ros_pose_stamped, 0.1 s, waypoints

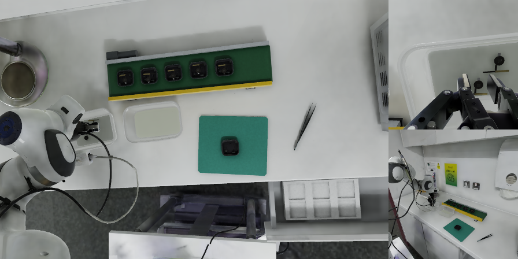R 541 265 24, -1 -1 -100, -9 100 -1, 31. Camera 549 -210 917, -1 17 -99, 0 -99 -17
pose: {position: {x: 0.5407, y: 0.2653, z: 0.0238}, orientation: {x: 0.045, y: -0.999, z: 0.004, w: 0.005}}
gripper: {position: 0.0306}

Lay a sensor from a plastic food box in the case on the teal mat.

pose: {position: {x: 0.5477, y: 0.2696, z: 0.0170}, orientation: {x: 0.041, y: -0.999, z: 0.001, w: 0.002}}
gripper: {position: 0.0303}
